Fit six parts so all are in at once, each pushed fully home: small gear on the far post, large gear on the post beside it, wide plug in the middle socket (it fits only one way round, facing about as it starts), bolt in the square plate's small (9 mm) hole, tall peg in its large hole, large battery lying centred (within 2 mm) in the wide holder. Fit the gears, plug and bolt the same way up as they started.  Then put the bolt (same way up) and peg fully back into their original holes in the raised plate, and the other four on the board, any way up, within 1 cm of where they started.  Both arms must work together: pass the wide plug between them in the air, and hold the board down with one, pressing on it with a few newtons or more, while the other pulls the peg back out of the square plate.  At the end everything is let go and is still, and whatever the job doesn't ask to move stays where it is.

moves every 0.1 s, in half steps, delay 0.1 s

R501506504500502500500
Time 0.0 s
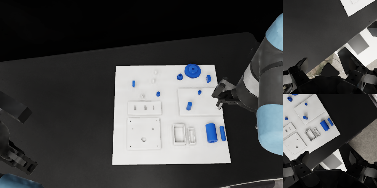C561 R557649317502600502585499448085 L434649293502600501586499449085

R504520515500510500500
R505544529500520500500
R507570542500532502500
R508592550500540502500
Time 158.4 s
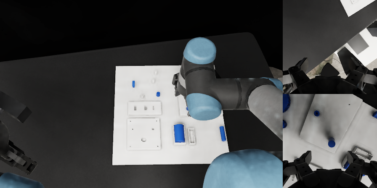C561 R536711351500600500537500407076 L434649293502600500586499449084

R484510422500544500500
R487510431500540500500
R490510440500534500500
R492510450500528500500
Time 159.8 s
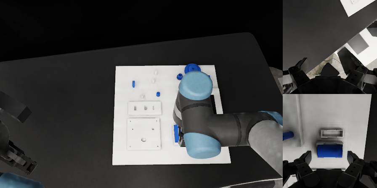C561 R533715333500600500502500400076 L434649293502600500586499449084

R500516498
R500510498
R500508498
R500504500
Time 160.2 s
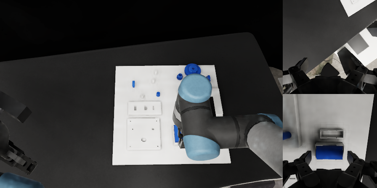C561 R533717333500600500502500400076 L434649293502600500586499449084

hold
R500500500500500500460
R500498500500500500460
R500496500500500500460
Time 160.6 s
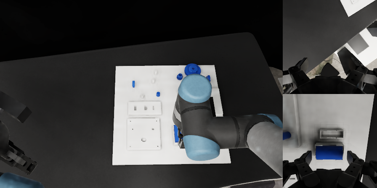C561 R533717333500600500502500400060 L434649293502600500586499449084

R500496500500500500460
R500496502500500500460
R500498502500500500460
R498494502500500500460
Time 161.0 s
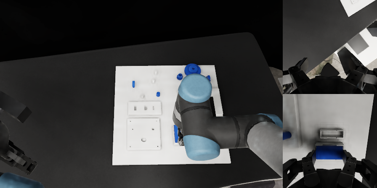C561 R533717333500600500502500400054 L434649293502600500586499449084

R498492502
R500486502
R500480502
R500476502
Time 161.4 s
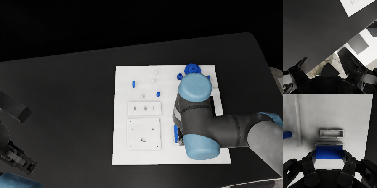C561 R533715333500600499502499400054 L434649293502600500586499449084

R499474504
R501476504
R501476504
R508468503
